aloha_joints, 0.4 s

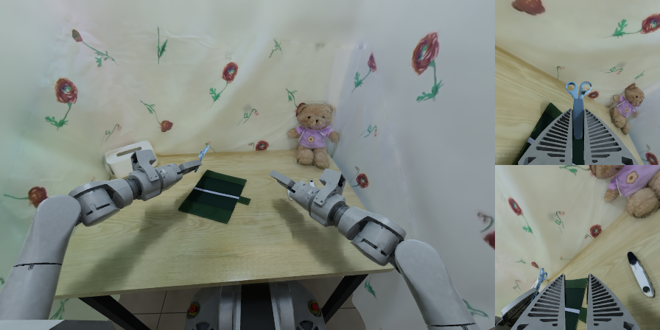R joints -95 -12 4 -129 70 -38 -9, 387 -81 118, 83 48 -27, 11 -62 -78, 40. L joints 79 21 -18 -114 -72 54 3, 458 207 120, 81 -47 -35, -13 -72 69, 18. Base. Camera -112 24 578, 78 -1 -63, -1 -100 -1
[1.374, 0.370, -0.317, -1.981, -1.265, 0.950, 0.046, 0.15, -1.653, -0.205, 0.076, -2.249, 1.216, -0.668, -0.162, 0.33, 0.000, 0.000, 0.000]

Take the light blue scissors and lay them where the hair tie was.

[1.331, 0.505, -0.249, -1.991, -1.106, 0.951, 0.060, 0.00, -1.669, -0.264, 0.088, -2.397, 1.145, -0.778, -0.373, 0.35, 0.000, 0.000, -0.001]
